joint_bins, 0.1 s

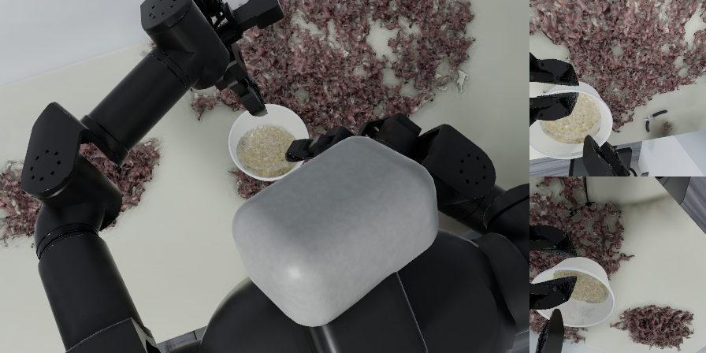R joints 16 -34 25 -143 59 6 79, 260 -62 134, 24 43 -87, 74 51 45, 30. L joints -67 13 -78 -75 12 59 -84, 381 -36 127, -47 -31 -83, -88 9 47, 8. Camera 85 64 1162, 17 -6 -98, -34 -94 0

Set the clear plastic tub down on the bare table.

130 126 124 123 125 129 131 86 128 128 128 128 128 128 128 0
